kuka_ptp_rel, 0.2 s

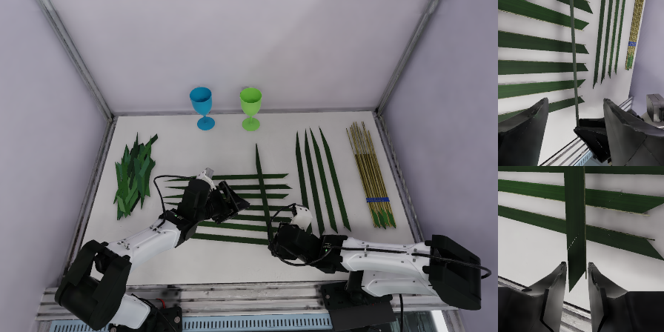R joints 60 62 23 -12 22 65, 162 -93 63, 62 32 -71, -6 -89 -45, 21. L joints -38 88 42 10 15 -58, 275 5 124, 47 -69 -55, -2 -63 78, 56. Camera -132 26 985, 54 -7 -84, -14 -99 -1

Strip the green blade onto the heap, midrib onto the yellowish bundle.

R: PTP_REL {A1 -0.36, A2 2.26, A3 0.47, A4 0.05, A5 -0.35, A6 0.14}
R: GRIP(16.6)
L: PTP_REL {A1 -1.98, A2 2.68, A3 0.23, A4 2.61, A5 -1.71, A6 -0.93}
